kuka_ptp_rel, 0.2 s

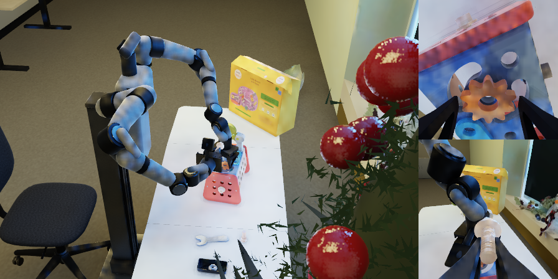R joints -24 92 -55 -117 64 -45 -52, 359 -161 353, 25 97 1, 97 -25 2, 13. L joints -67 23 -89 -102 -6 40 -58, 378 -7 172, 1 -1 -100, -86 52 -2, 61. Camera 500 -1527 1342, -10 82 -56, 99 12 0

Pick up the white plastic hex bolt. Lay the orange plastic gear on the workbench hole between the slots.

R: GRIP(0.0)
L: PTP_REL {A1 -0.04, A2 -0.29, A3 -0.21, A4 0.12, A5 -0.19, A6 0.57, A7 0.09}
L: GRIP(67.0)
